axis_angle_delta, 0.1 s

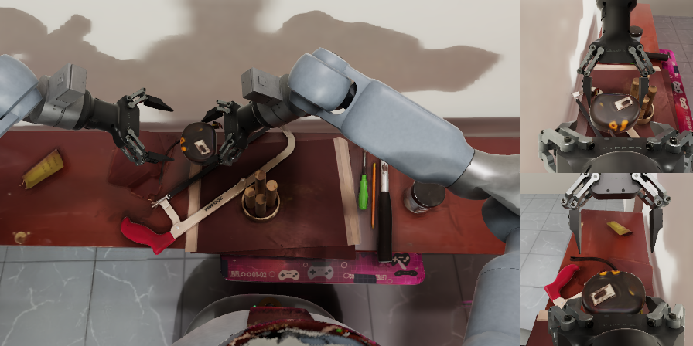R 434 146 198, -9 70 -71, 99 12 -1, 87. L 434 198 237, 8 -70 -70, -99 -12 0, 101. Camera 109 20 993, 32 1 -95, 4 -100 0

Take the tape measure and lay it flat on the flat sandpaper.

right position: 0.2 0.0 0.3; rotation: 0.37 -0.88 -0.30 0.4; gripper: 4.6
left position: 0.0 0.0 0.0; rotation: -0.55 -0.84 0.02 0.1; gripper: 10.3
